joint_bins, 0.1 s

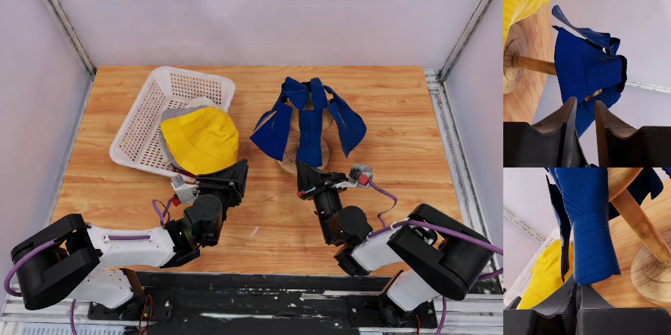R joints 47 88 12 89 32 34, 297 -96 179, 95 24 19, 30 -69 -66, 2. L joints -58 78 23 46 -47 -105, 283 49 187, 98 -17 -11, 13 13 98, 19. Camera -161 -6 962, 50 3 -87, 3 -100 -2

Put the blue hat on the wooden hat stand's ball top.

125 129 126 127 120 130 0 128 128 128 128 128 128 59
